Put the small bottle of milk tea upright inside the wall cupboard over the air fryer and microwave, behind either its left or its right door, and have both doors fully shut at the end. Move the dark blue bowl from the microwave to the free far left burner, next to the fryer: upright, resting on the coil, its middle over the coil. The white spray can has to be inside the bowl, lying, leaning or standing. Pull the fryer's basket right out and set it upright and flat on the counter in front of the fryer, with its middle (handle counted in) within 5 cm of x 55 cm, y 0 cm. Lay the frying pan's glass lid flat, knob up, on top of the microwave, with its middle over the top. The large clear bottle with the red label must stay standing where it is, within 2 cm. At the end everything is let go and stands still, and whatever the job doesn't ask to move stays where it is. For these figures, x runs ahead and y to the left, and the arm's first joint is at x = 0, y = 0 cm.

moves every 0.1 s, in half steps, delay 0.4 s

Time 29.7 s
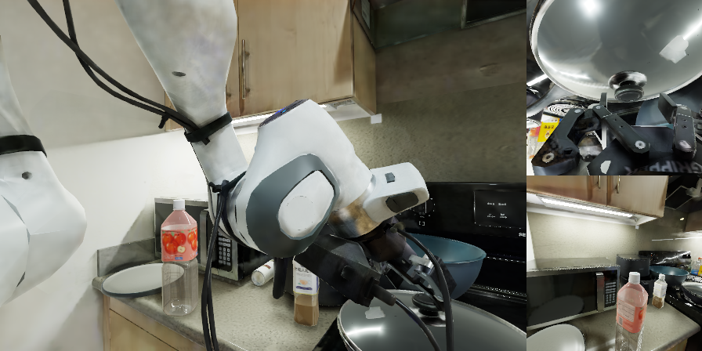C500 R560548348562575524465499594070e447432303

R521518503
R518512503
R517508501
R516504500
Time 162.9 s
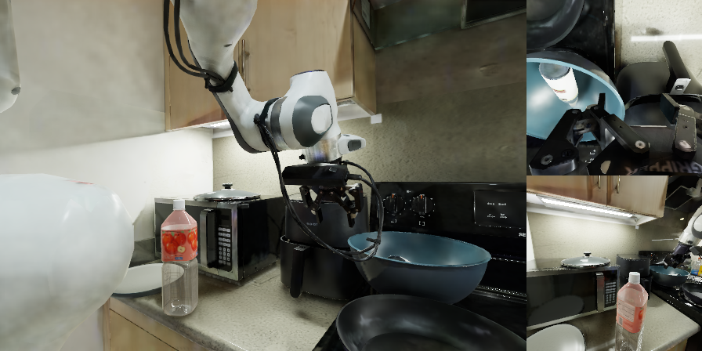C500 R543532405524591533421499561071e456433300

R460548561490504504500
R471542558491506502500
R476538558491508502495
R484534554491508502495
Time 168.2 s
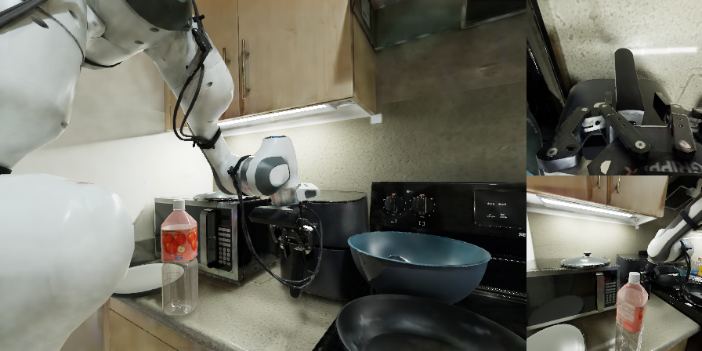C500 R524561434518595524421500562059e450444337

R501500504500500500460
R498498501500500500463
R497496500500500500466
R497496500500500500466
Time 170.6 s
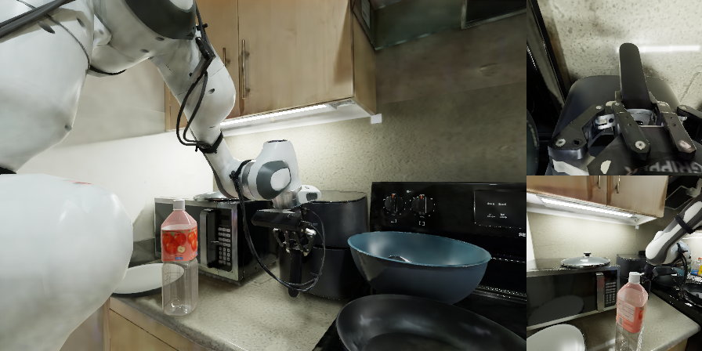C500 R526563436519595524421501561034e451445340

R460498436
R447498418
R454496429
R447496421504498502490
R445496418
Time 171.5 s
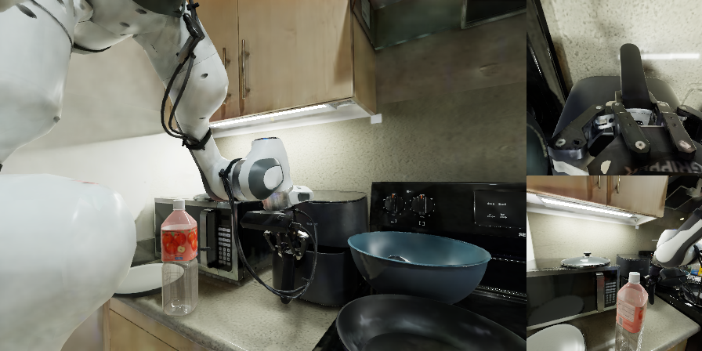C500 R519563425520595522420503560034e449440331

R441496424505498503490
R437496422505498503490
R444496432505498503490
R442498431507498505490
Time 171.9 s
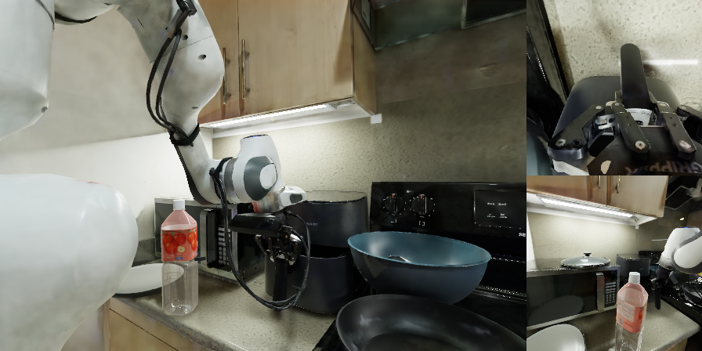C500 R513563416521595522420503560034e450436320

R442498434507498505490
R454498450507498502490
R453498456507498502490
R459498462507500502490
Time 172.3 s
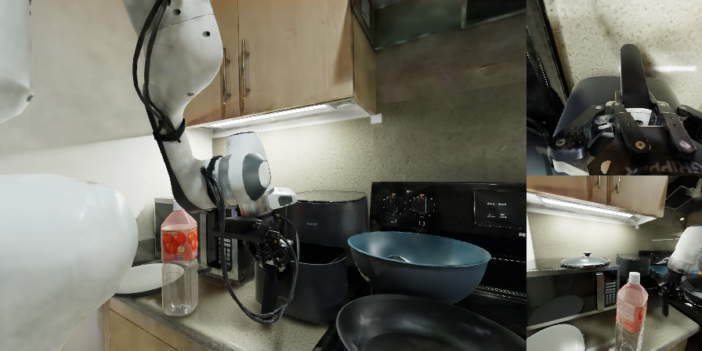C500 R506563406520595522420504560034e453434309

R464498468507500502490
R467500471507500502490
R472500474507500502490
R476498479507500502490
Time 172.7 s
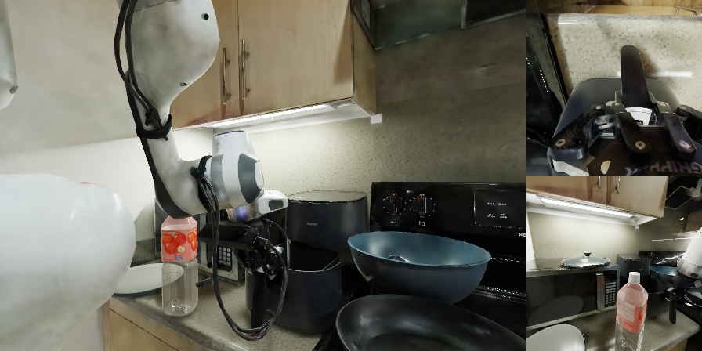C500 R500564398520596522419503559034e453433300

R481496485506500500490
R483496486506500500490
R484496488506500500490
R484498485506500500490
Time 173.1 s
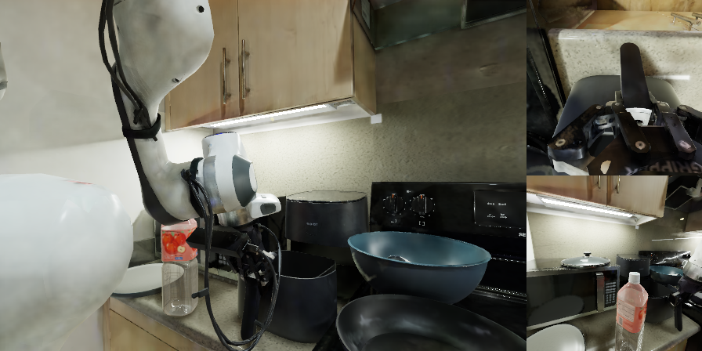C500 R495566394519596522419503559034e453433296

R484498485506500500490
R487498488506500500490
R489496491506500500490
R492496494
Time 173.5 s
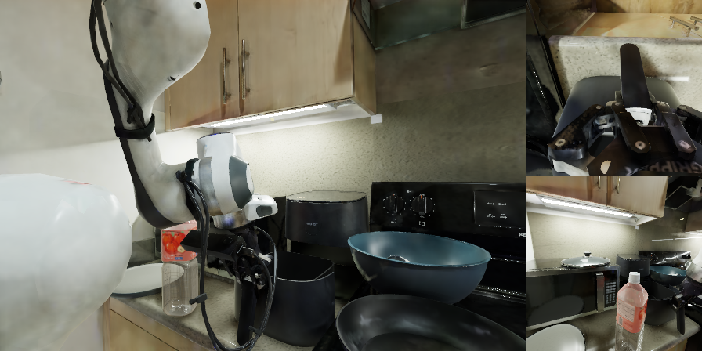C500 R494566391519596522419502559034e452433294

R493496495
R493496498
R493496498506500500524
R493498498504500502524
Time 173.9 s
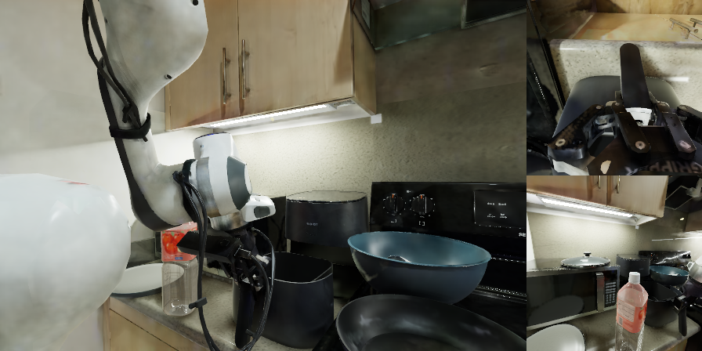C500 R493567390519595523419502559034e452433292

R494498500504502502524
R496502495501502502517
R499508493498500501507
R499512493
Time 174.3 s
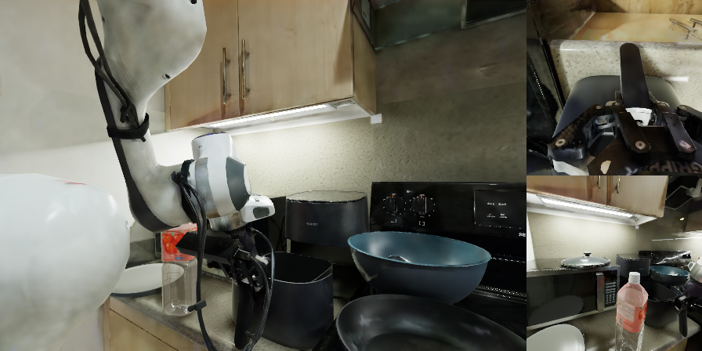C500 R492566390519595524419502559037e452433291

R502512496
R502510499
R504508502
R504506502
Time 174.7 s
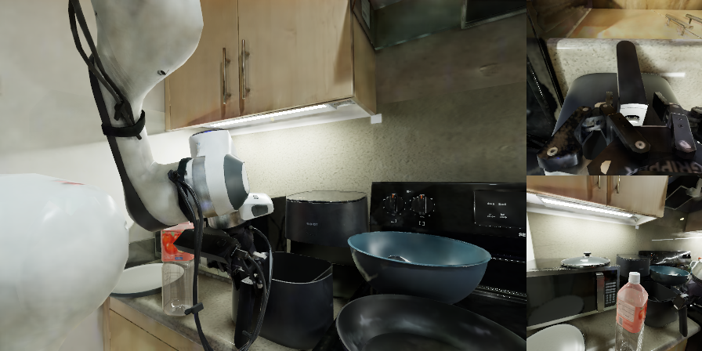C500 R492565390519595526419500559057e451433289

R504506502
R505502503
R505500503
R505498503
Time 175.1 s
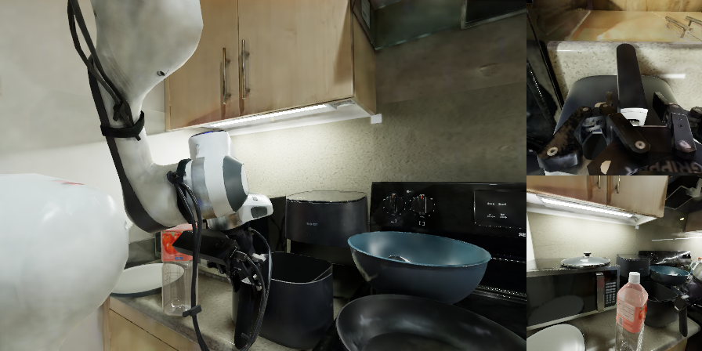C500 R491566389519595526419500559057e451433289

R504498505
R504498505
hold
hold
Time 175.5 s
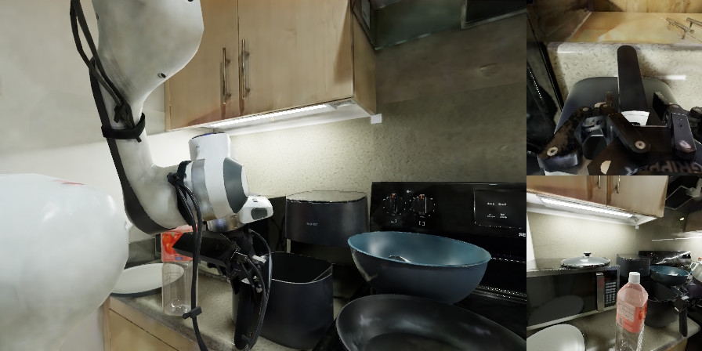C500 R491566389519595525419500559057e451433290

hold
hold
R493472492
R487442485
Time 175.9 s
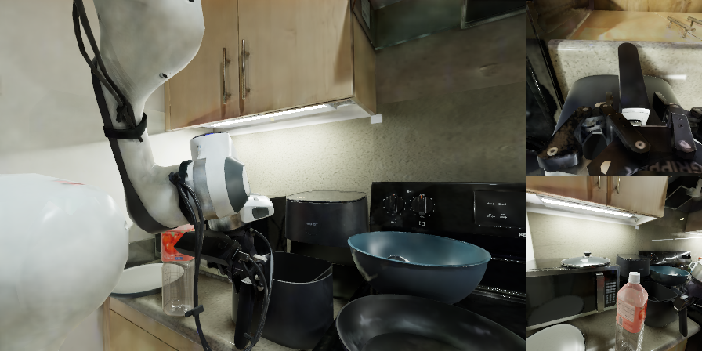C500 R492566390519595525419501559057e451433291

R487406485
R485376486
R489354496
R494346502
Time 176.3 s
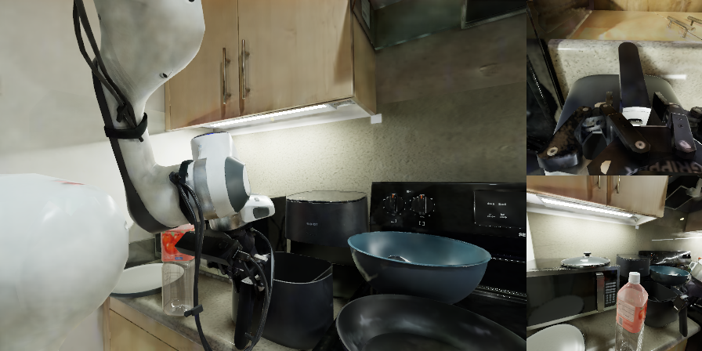C500 R492566390519595525419501559057e451433289

R498344507
R504348510
R500392506
R497436500
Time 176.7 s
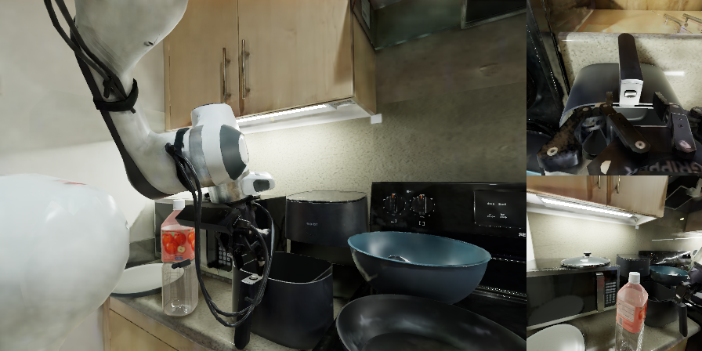C500 R493551390519595525419501559057e450435276

R493476492
R492494488494502500500
R494496487494502500500
R495494491
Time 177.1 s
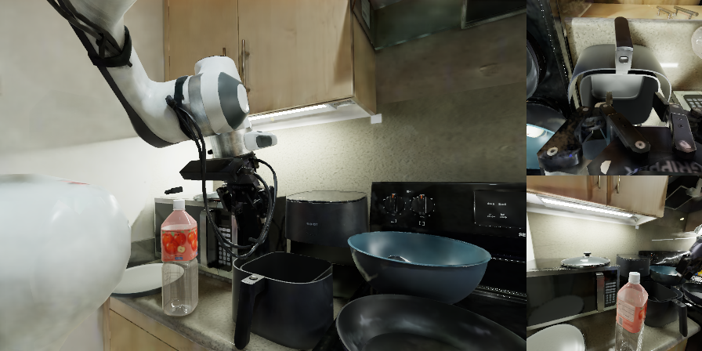C500 R494530393519594527419499559057e450438265

R498494494
R502494496
R502496496
hold
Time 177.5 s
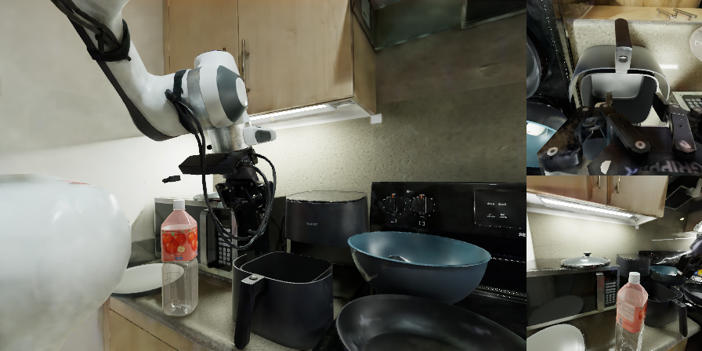C500 R493529392518595525419500558057e450439264

hold
hold
hold
hold
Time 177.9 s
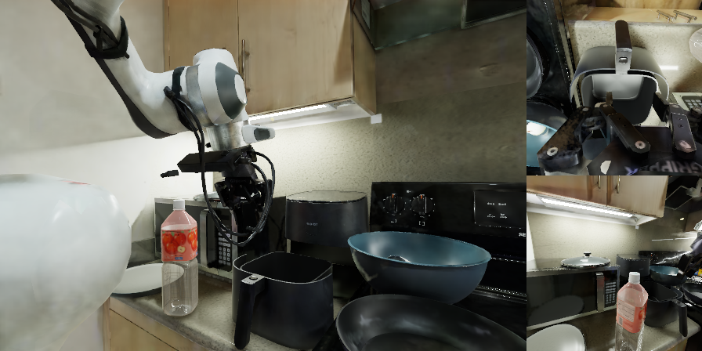C500 R493529392519595525419501558057e450439264

hold
hold
hold
hold
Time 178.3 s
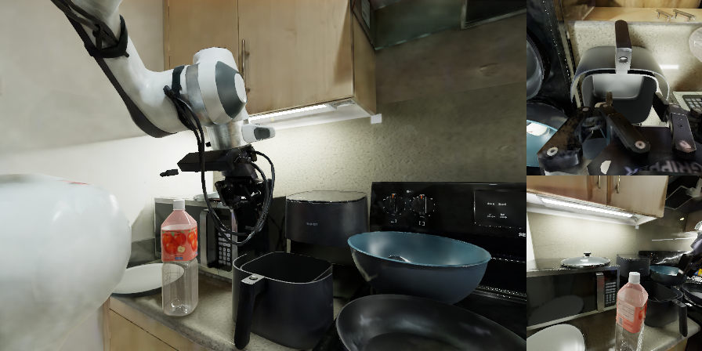C500 R493528392519595525419500559057e450439264

hold
hold
hold
hold
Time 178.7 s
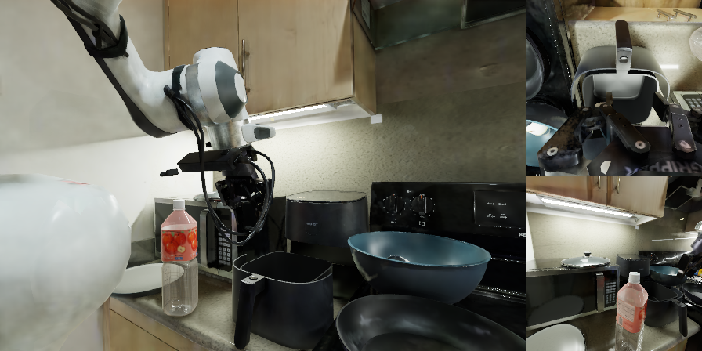C500 R493528392519595525419500559057e449439264

hold
hold
hold
hold
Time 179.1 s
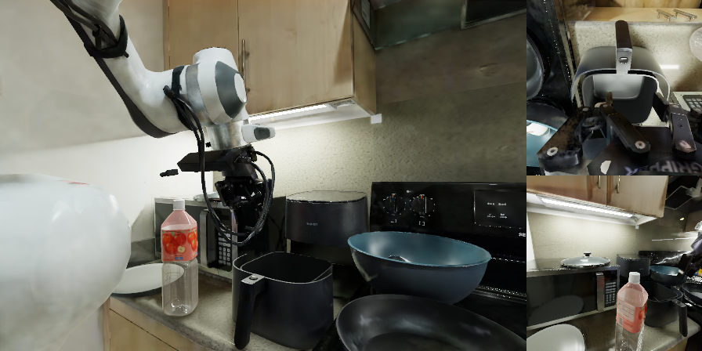C500 R493528392519595525419500559057e449439264

hold
hold
hold
hold
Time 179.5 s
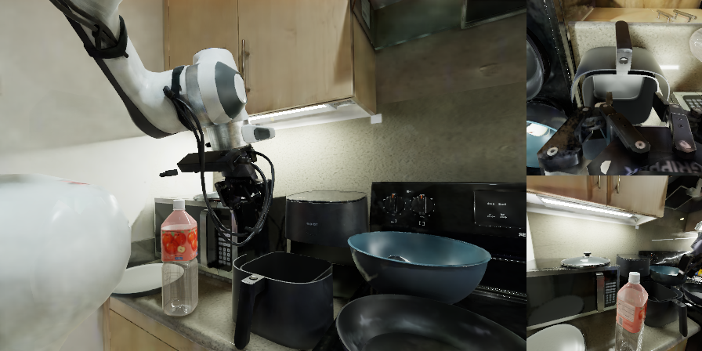C500 R493529391519595525419500559057e449439264

done
